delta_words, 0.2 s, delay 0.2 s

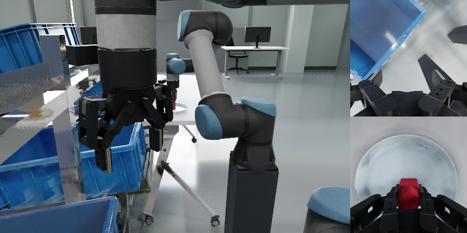R -13 456 1547, 0 100 0, 23 0 97, 29. L -62 182 352, -1 100 -1, 68 1 73, 85. Camera 489, 0 32 95, 100 0 0

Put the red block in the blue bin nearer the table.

R left 3 up 74 near 12 tipleft 1 close 28 L right 0
